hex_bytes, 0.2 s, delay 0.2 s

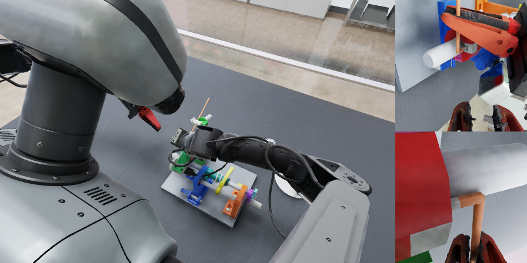R -37 582 452, -25 79 56, -84 -46 28, 3. L -123 509 461, 66 58 -48, 48 -82 -32, 13. Camera 696, 0 76 66, 100 0 0

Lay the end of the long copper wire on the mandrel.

7FB7FD7FE800800800FFF800800800800800800DAF
